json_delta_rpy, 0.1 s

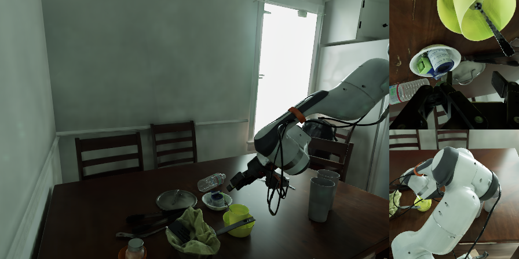R 583 -194 144, 63 14 -77, 10 96 26, 63. Camera 202 573 563, 59 -78 -21, -79 -61 3

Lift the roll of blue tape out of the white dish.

{"arm": {"position": {"x": 5.7, "y": -2.6, "z": 0.1}, "rotation": {"roll": 0.4, "pitch": 2.9, "yaw": -3.0}, "grip": 0.77}}
